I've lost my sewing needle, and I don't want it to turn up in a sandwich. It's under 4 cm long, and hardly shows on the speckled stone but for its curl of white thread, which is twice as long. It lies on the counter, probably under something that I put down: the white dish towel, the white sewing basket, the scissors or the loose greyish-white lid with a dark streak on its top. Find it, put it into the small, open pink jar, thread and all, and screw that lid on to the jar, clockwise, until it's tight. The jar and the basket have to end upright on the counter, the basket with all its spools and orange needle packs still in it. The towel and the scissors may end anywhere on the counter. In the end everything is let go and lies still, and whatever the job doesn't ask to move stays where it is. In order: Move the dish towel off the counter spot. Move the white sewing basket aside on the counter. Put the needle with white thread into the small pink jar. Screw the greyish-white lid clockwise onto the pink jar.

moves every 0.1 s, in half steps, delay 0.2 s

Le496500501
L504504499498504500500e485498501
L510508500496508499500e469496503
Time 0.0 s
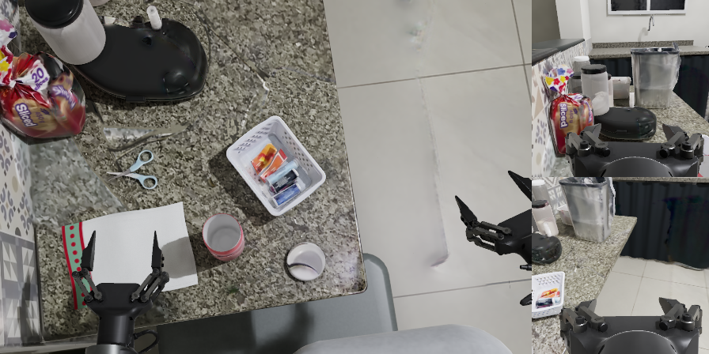C579 R580780304465557574591501542090e619714159 L449779288501525597600500499090e449728131

L513512499496510501500e453494508
L517516498494512501500e438492511
L521522497492516500500e425488516
L524526493489520502500e413484523
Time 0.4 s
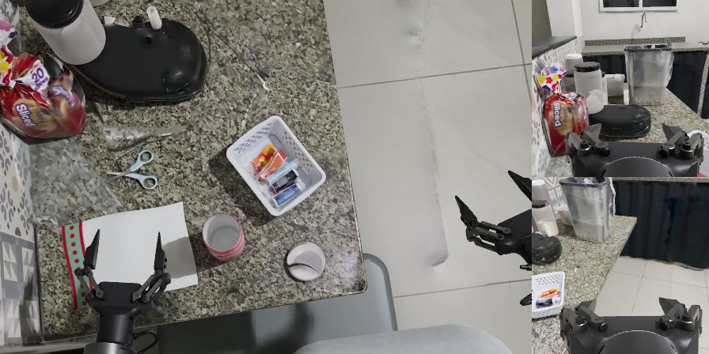C579 R580780304465557574591501542090e619714159 L451780288506527596600500494090e441727133

L525530491487522501500e403480531
L525532489487524503500e395476540
L525536487485526505500e390472551
L526540485482528506500e387466563
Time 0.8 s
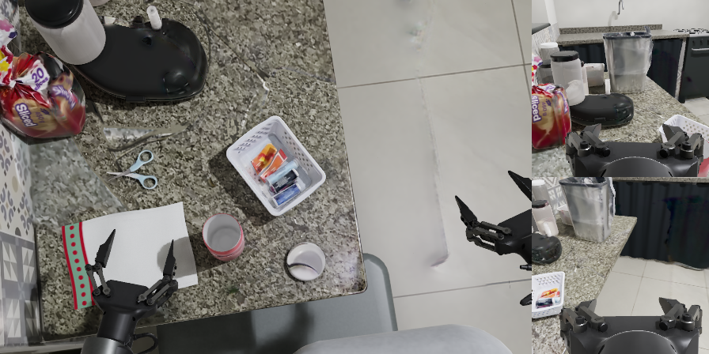C579 R580780304465557574591501542090e619714159 L456785287519534592598500480090e423724138

L524540483482530508500e386462577
L521542480482530508500e389456590
L520544476479530510500e395450601
L516548473477532513500e402446615
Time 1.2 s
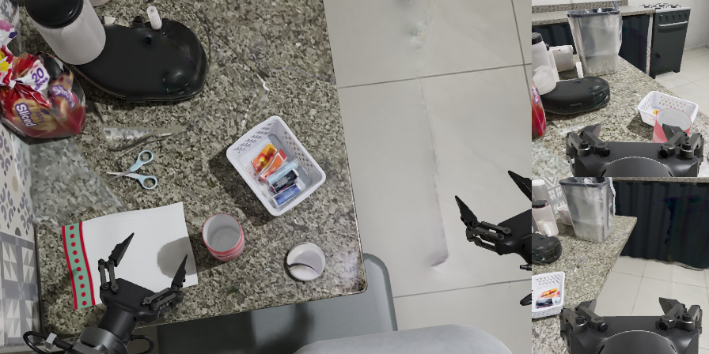C579 R580780304465557574591501542090e619714159 L462793284535546581592500461090e400717152

L513546470476532515500e412442626
L507546471478532517500e426438635
L503544470478532517500e439436644
L496544470477532519500e456436650
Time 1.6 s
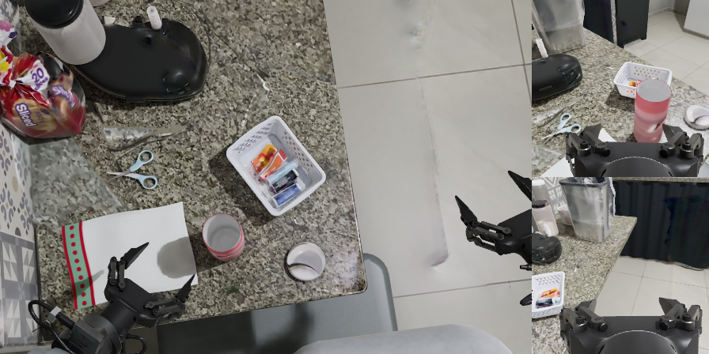C579 R580780304465557574591501542090e619714159 L465802278546562563581500441090e382706176

L490542471478532524500e471436653
L490538473480532524500e488442651
L479536475480530526500e504438644
L478532479482528527500e520442648
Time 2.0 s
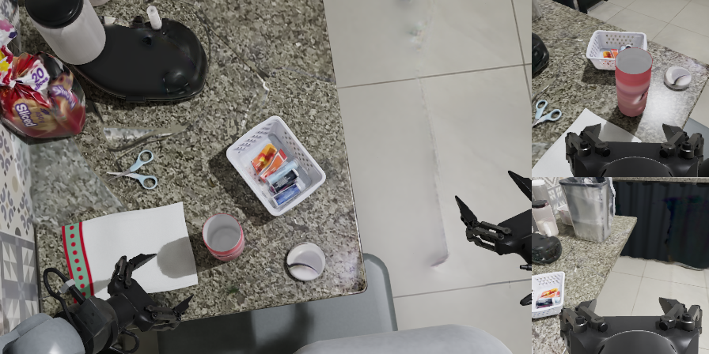C579 R580780304465557574591501542090e619714159 L465811272548577541566499425090e373693207

L477528483484528527500e533444645
L475524484484526525500e545448635
L474520488486526526500e556452625
L471518491488524526500e564458615
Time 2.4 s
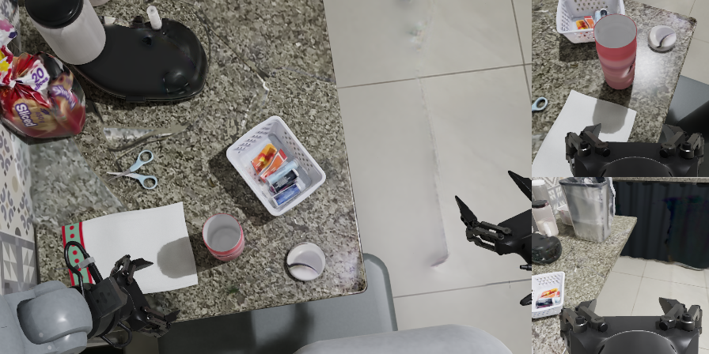C579 R580780304465557574591501542090e619714159 L461817268539590522550499413090e378681236

L474514496490522524500e569462604
L476512497492522525500e571468592
L478508497493520523500e570474579
L482506500494516519500e567476568
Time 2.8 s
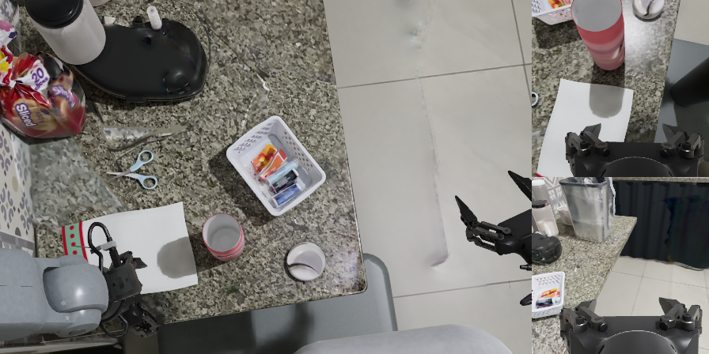C579 R580780304465557574591501542090e619714159 L456820266524597508535499406090e390672259

L483504504496514516500e561480555
L485504505497512514500e553486545
L485504501497510512500e543490534
L489502502498508510500e532494524
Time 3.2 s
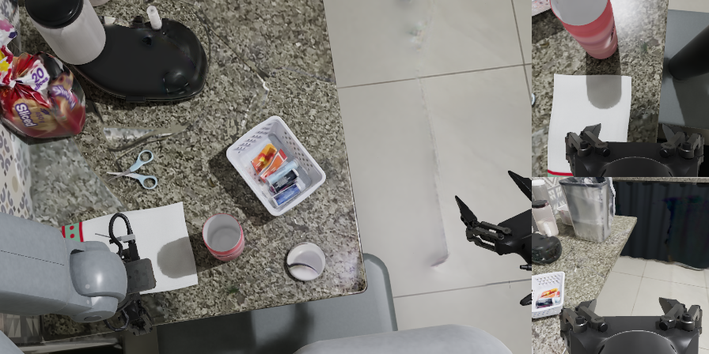C579 R580780304465557574591501542090e619714159 L452821266513599503524499403090e403668272

L494502499499504506500e517498514
Le507500506
hold
hold
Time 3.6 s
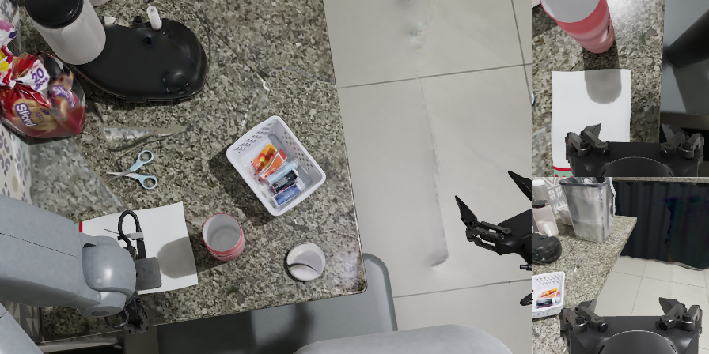C579 R580780304465557574591501542090e619714159 L451821266507600501519500402090e409667277

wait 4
L498526502500500500460
L498546502500500500460
L496550501500500500462
L499538504500500500481
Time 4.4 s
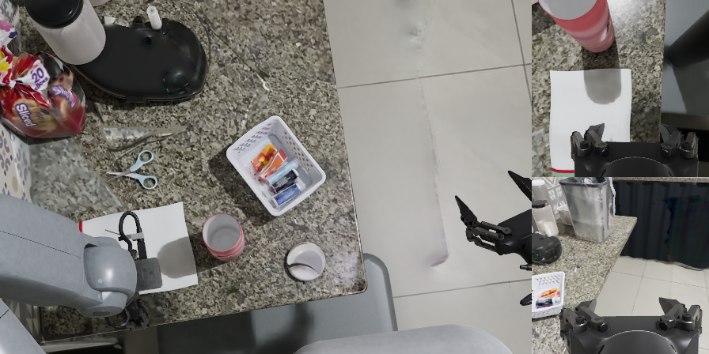C579 R580780304465557574591501542090e619714159 L450825266507600501520500402071e409669278

L499530504500500500492
L499524504
L500520502
L500518502
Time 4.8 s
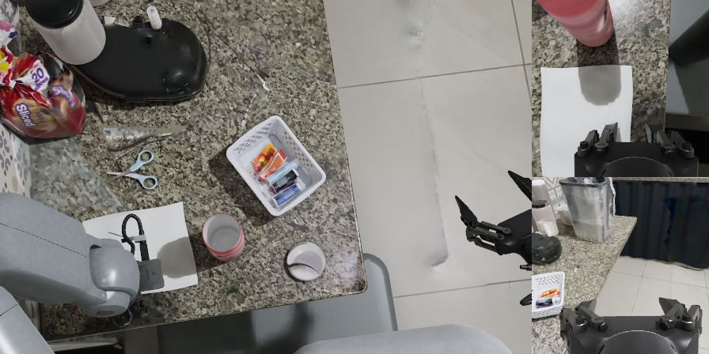C579 R580780304465557574591501542090e619714159 L450832266507600501520499402042e410677280

L502514502
L500514502
L502514502
L500514502
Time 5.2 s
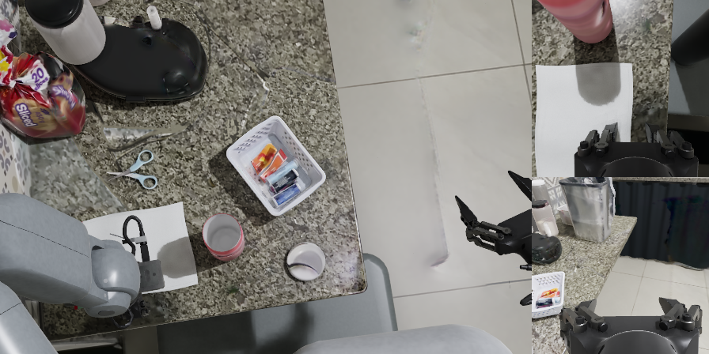C579 R580780304465557574591501542090e619714159 L450835266507600501520499402042e410680281

L500510502
L500504502
L502504502
L502504502
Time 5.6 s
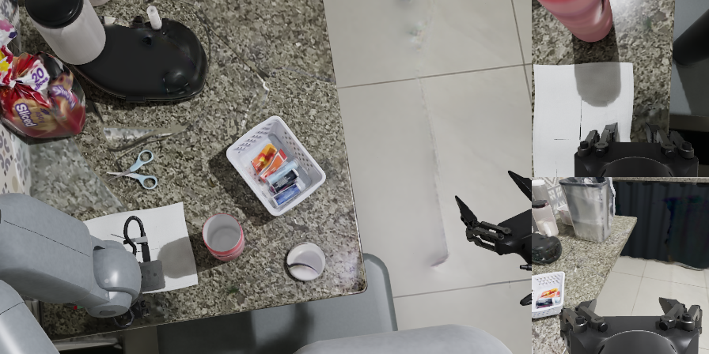C579 R580780304465557574591501542090e619714159 L450837266507600501520499402042e410682282

L500504502
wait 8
L500504502500500500460
L500504502500500500460
L501498494498500500469
L501498496500500500487
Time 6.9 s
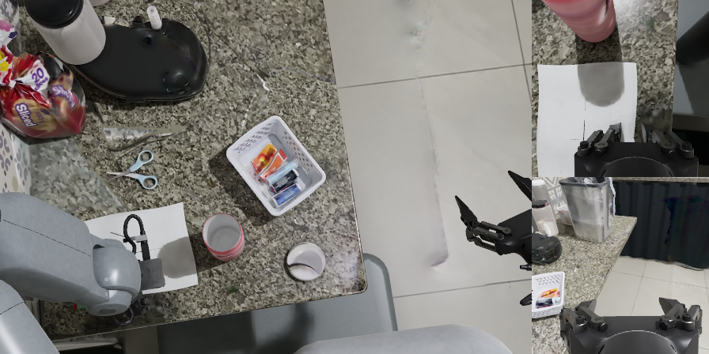C579 R580780304465557574591501542090e619714159 L450837267507600501520500402022e410682282

L500498500500500500491
L500498500500500500491
L500498500500500500491
L500500500
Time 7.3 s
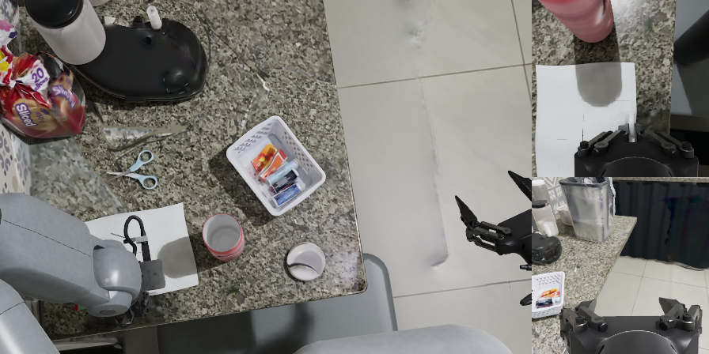C579 R580780304465557574591501542090e619714159 L450837267507600501520500402009e410681282

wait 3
L498456520504502501491
L495414542508502500491
L494398562512500501491
L491402566512500501491
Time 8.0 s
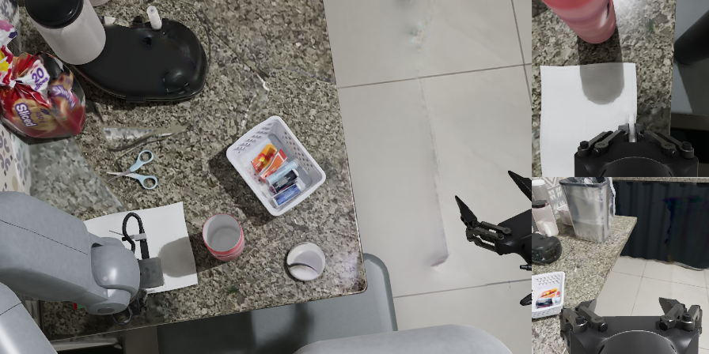C579 R580780304465557574591501542090e619714159 L449832269507600502520501402009e410677280

L494434570514502501491
L494464572516502502491
L494478572516502502491
L494486552512502501491
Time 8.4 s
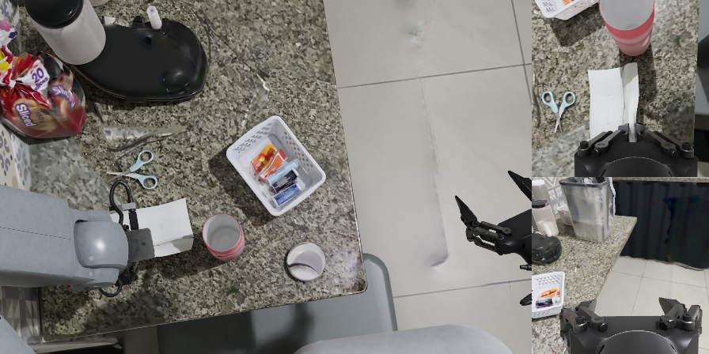C579 R580780304465557574591501542090e619714159 L448816282506599511519510402009e409660273

L496492554514502501491
L496496565516500502491e512498509
L494496579518500502491e514500511
L496498552512502501491
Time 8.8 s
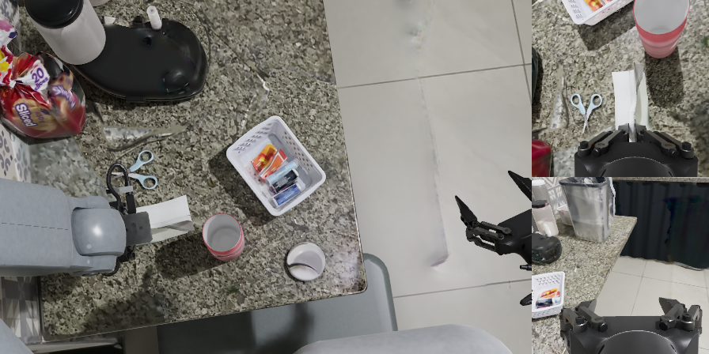C579 R580780304465557574591501542090e619714159 L447813294505598521518520404009e410658273

L496498552512502501491
L496500565514502501491
L496500579516502502491
L498500553512500501491
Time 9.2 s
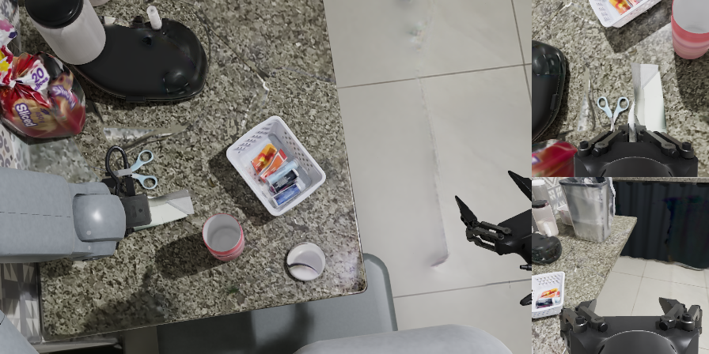C579 R580780304465557574591501542090e619714159 L446812304505596529518528406009e411658274

L499516549510500500491
L500532555510502500491
L498536565510502502491
L500524545508500502491
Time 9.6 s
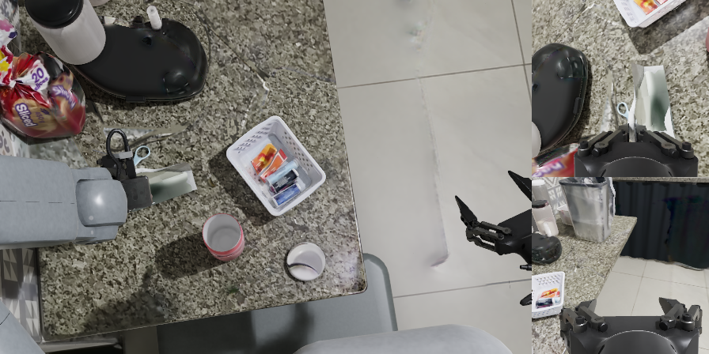C579 R580780304465557574591501542090e619714159 L445814317504592538517537409009e412662277

L502526535
L502532525
L501530525502500500491
L501524521
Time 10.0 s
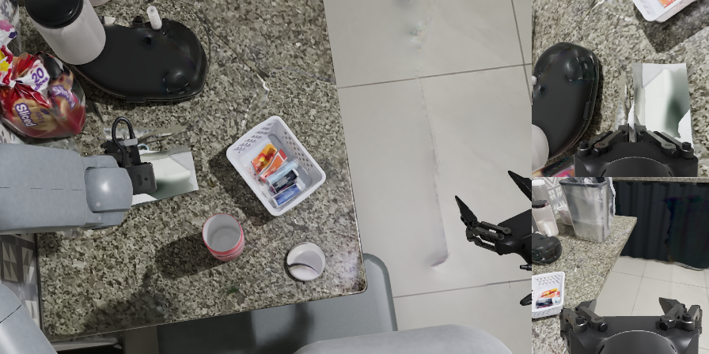C579 R580780304465557574591501542090e619714159 L445820326504591542516541410009e414669281

L502520517
L503516515502502498491
L501514513
L500512510
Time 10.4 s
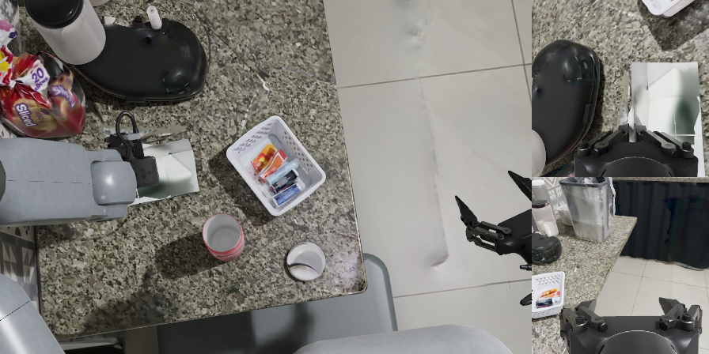C579 R580780304465557574591501542090e619714159 L445824329504590543516542411009e415673283

L502512511
L504512511
L502510509
L501504504
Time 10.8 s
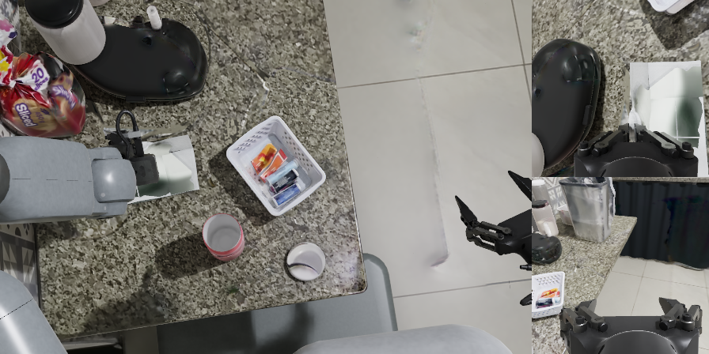C579 R580780304465557574591501542090e619714159 L445826331504590544516543411009e416675284

hold
hold
hold
hold
